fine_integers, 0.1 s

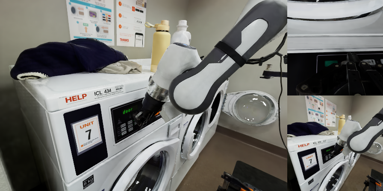R 528 73 -171, 40 5 -92, 0 100 6, 0. Camera 207 445 136, 60 -73 -34, -76 -65 6
52766,7347,-17091,206,27323,758,0

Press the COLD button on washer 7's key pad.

51022,6118,-16789,158,27274,760,0
